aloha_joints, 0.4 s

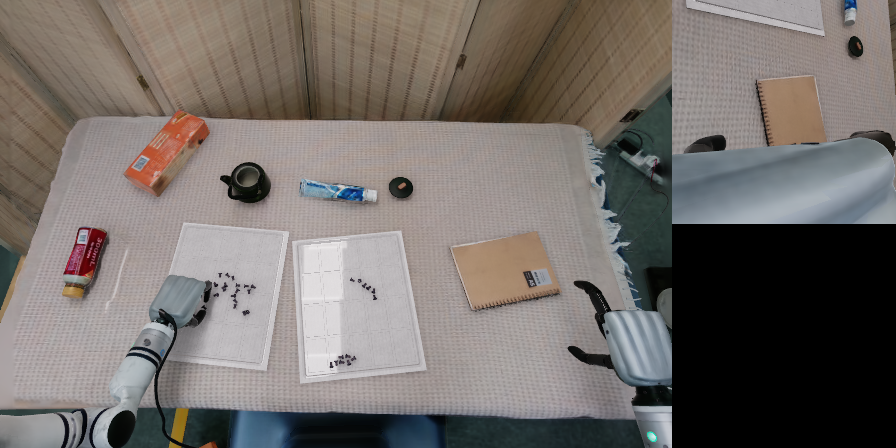R joints 2 -67 5 -88 -88 86 -5, 332 -424 196, 49 42 -77, 85 -5 52, 103, tips -17 69 145, -20 159 147, -29 79 93, -42 84 75, -56 85 63. L joints -42 -86 7 -82 50 59 26, 411 282 14, 0 -31 -95, 98 -18 6, 17, tips 6 98 114, 25 117 142, 24 81 82, 39 86 72, 57 83 68. Camera 208 -20 875, 42 1 -91, -2 -100 -2
[-0.726, -1.503, 0.121, -1.427, 0.869, 1.033, 0.453, 0.16, 0.006, 0.098, 0.114, 0.025, 0.117, 0.142, 0.024, 0.081, 0.082, 0.039, 0.086, 0.072, 0.057, 0.083, 0.068, 0.036, -1.175, 0.081, -1.542, -1.539, 1.497, -0.090, 1.00, -0.017, 0.069, 0.145, -0.020, 0.159, 0.147, -0.029, 0.079, 0.093, -0.042, 0.084, 0.075, -0.056, 0.085, 0.063]

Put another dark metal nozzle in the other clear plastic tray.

[-0.719, -1.519, 0.122, -1.400, 0.876, 1.028, 0.444, 0.23, 0.006, 0.099, 0.113, 0.025, 0.117, 0.142, 0.024, 0.081, 0.082, 0.039, 0.086, 0.072, 0.057, 0.083, 0.068, 0.036, -1.175, 0.081, -1.542, -1.539, 1.497, -0.090, 1.00, -0.017, 0.069, 0.145, -0.020, 0.159, 0.147, -0.029, 0.079, 0.093, -0.042, 0.084, 0.075, -0.056, 0.085, 0.063]
